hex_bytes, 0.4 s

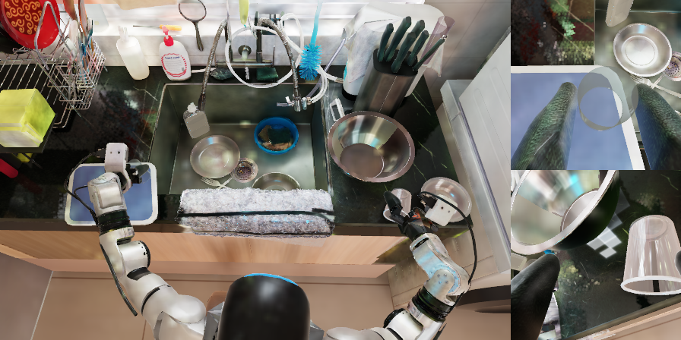R 344 753 313, 4 48 88, 84 46 -29, 77. L -352 787 441, 5 68 73, 100 -3 -4, 39. Camera 862, -2 88 48, 100 3 0

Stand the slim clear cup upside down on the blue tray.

7DE88680077F7A175C0007B87DF83A8197F480DFFF
